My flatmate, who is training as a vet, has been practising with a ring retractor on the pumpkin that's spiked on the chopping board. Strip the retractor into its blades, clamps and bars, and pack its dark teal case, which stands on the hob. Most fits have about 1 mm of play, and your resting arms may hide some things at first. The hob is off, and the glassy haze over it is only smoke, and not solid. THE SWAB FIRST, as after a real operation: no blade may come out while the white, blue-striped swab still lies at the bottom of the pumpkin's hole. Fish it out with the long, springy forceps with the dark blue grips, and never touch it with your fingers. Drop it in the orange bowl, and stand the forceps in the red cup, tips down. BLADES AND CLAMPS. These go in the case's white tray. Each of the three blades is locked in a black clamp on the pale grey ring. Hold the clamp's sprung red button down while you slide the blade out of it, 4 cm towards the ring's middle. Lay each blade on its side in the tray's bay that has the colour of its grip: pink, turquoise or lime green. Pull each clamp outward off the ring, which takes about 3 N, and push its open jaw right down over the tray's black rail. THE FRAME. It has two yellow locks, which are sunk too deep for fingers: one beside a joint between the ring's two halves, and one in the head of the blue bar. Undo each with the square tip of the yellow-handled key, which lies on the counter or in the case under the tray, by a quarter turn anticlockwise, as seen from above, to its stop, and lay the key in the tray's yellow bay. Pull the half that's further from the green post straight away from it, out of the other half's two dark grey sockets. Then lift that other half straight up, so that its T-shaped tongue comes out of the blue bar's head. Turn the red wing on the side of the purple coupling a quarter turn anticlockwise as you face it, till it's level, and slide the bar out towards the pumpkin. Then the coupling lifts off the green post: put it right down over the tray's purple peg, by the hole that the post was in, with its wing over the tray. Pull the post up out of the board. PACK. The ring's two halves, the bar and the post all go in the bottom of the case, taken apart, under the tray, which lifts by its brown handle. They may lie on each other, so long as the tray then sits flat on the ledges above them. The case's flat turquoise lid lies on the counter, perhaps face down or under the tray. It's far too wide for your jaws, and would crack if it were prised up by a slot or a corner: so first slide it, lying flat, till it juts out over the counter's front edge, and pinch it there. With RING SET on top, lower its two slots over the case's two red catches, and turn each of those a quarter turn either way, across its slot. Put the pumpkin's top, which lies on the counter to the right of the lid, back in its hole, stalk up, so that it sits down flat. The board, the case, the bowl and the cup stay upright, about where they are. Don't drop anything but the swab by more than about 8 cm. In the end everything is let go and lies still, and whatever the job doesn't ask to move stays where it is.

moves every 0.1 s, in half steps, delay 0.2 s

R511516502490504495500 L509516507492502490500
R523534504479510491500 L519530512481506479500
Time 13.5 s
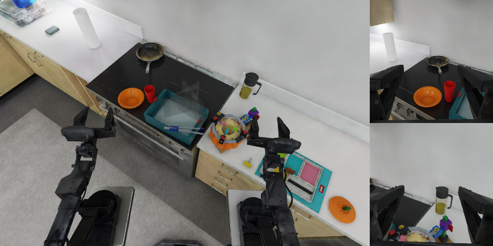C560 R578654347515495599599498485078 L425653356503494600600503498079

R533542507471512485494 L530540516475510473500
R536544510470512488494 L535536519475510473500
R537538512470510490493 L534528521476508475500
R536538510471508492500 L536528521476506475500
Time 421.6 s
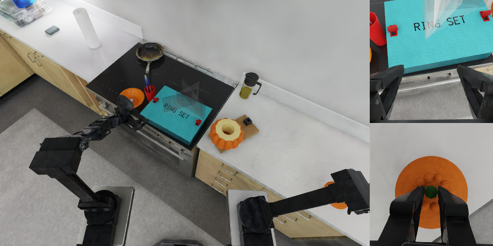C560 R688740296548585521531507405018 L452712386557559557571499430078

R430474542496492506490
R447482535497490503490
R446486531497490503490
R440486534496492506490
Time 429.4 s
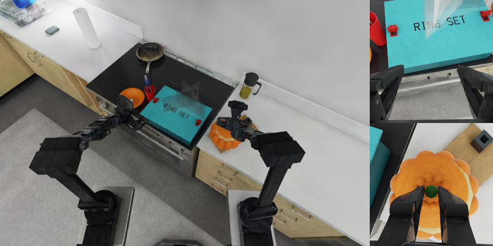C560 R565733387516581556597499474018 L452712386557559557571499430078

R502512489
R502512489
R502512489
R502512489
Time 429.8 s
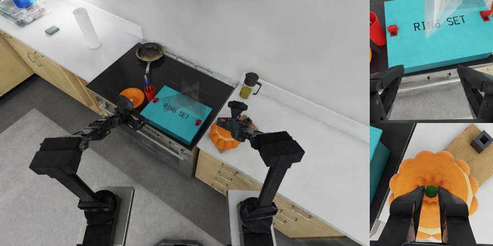C560 R565734387516581556597498475018 L452712386557559557571499430078

R502512489
R502512489
R502512489
R502512489
R502512489
R502512489
R502512489
R501514487
R502512489
R502512489
R502512489
R502512489
R501514487
R502512489
R502512489496498500532
R501514487496498500532
R504510488497500499526
R505508490497500499507
R504504494
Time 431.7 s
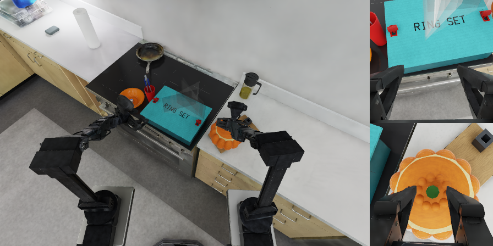C560 R564735387516581556597498475045 L452712386557559557571499430078

R503502497
R503502497
R501478491
R499454485
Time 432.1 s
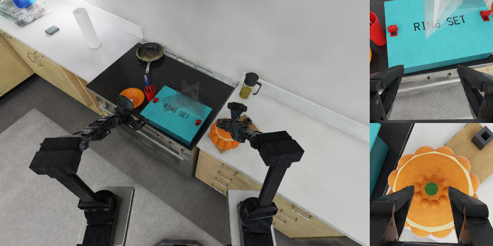C560 R564735386516582555597498476049 L452712386557559557571499430078

R495422481
R491406476
R485392472504502505515
R483386466503502503515
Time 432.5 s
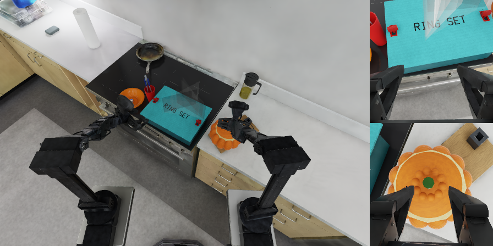C560 R565730383516582554597496477049 L452712386557559557571499430078

R484384463501502504523
R482384464501502504515
R486424480501502504509
R489458498
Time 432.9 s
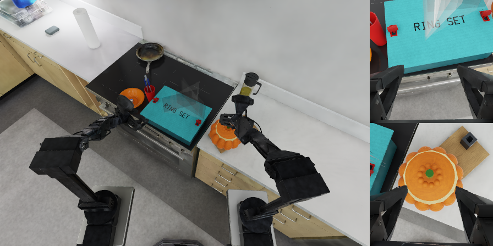C560 R564711377517582554597496476069 L452712386557559557571499430078

R493480509
R493484511
R494484513
R492484514504498500500
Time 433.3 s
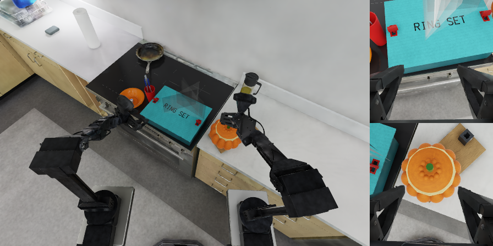C560 R563704373516583553597497475077 L452712386557559557571499430078

R493488511
R496494506
hold
hold
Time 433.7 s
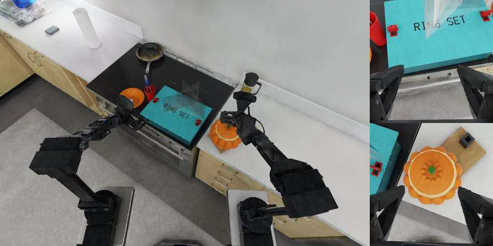C560 R562702374516582554597498475077 L452712386557559557571499430078

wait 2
L519508493502512493500
L535518485503526486500
L548526480506534481500
L548526480505534479500
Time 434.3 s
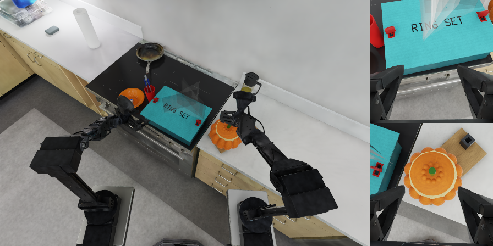C560 R562702374516582555597498475077 L454713385561557555568498427078

L549524482508532476500
L549524482507532474500
L547520484509530473500
L547520484511530472500
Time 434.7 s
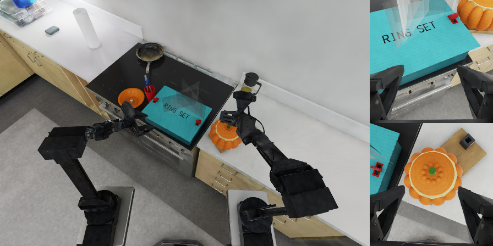C560 R562702374516582555597498475077 L463718380578547542550493414078

L547520484514528469500
L550522481513526467500
L534512487509516477500
L532508488508514482500
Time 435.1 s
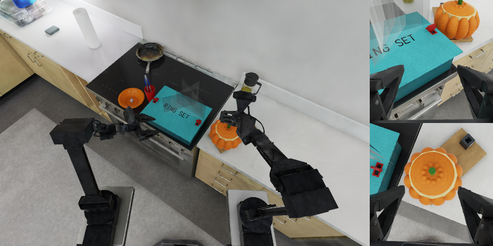C560 R562702374516582555597498475077 L470722377591530530533492406078

L532510488510516481500
L533510485512516481500
L524506491508510486500
L521504492506508487500
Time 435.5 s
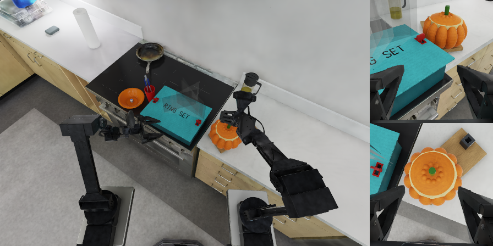C560 R562702374516582555597498475077 L474725375596518523524494403078

L519504493507508489500
L521504492508508488500
L521504492508508488500
L521504492508508488500
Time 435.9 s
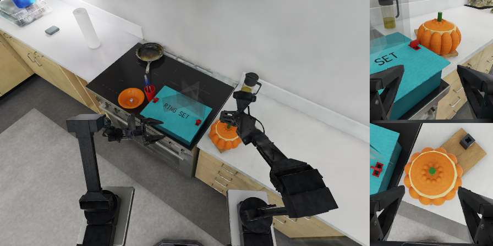C560 R562702374516582555597498475077 L477726373598510519519496402078

L518504491507508489500
L514502492505506492500
L509500496502504495500
L507496497
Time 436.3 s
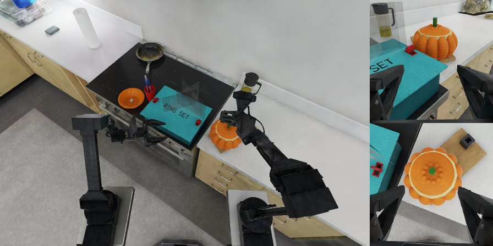C560 R562702374516582555597498475077 L479727373599504515516498401078

L506496498
L505498496
L505498496
L504498499
hold
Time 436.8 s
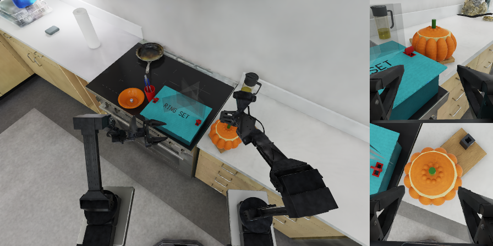C560 R562702374516582555597498475077 L480728372599502514514499401078

hold
hold
hold
hold
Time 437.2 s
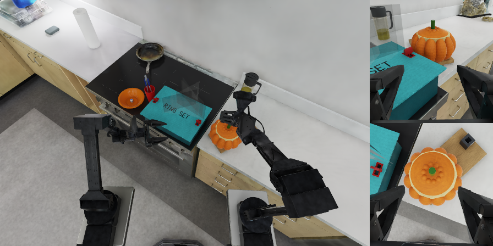C560 R562702374516582555597498475077 L480727372599501514514499401078

hold
hold
hold
hold
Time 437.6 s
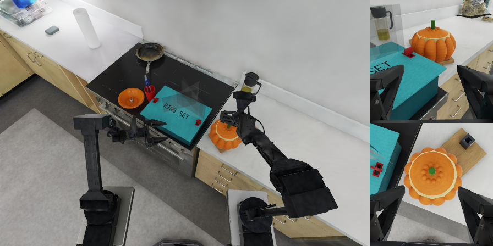C560 R562702374516582555597498475077 L480727372599501514514499401078

hold
hold
hold
hold
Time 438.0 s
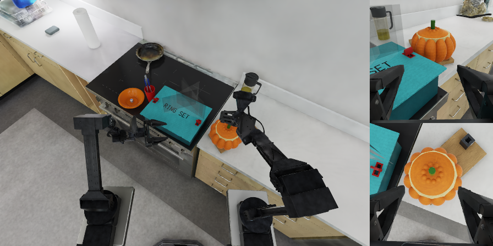C560 R562702374516582555597498475077 L480727372599501514514499401078

hold
hold
hold
hold
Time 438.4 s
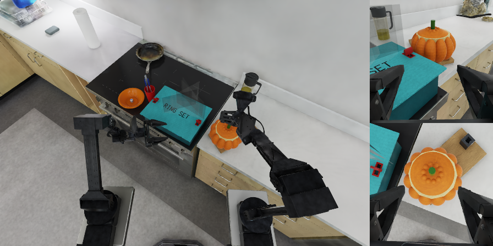C560 R562702374516582555597498475077 L481727372599501514514499401078

done
